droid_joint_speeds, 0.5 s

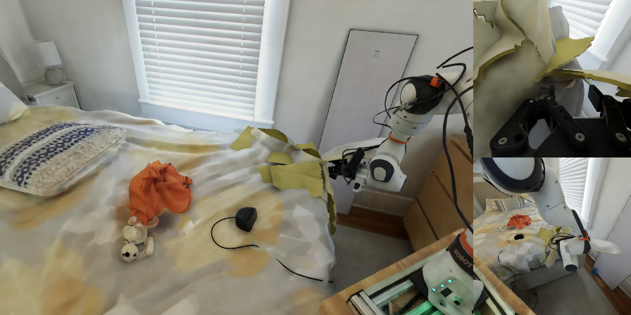R joints -24 68 -8 -98 127 105 -3, 669 -175 17, 90 39 -19, 43 -85 30, 54. Camera -68 646 712, 75 -35 -56, -40 -91 4

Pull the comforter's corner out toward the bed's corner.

[0.01, 0.01, -0.01, 0.00, 0.01, -0.01, 0.00, 0.39]
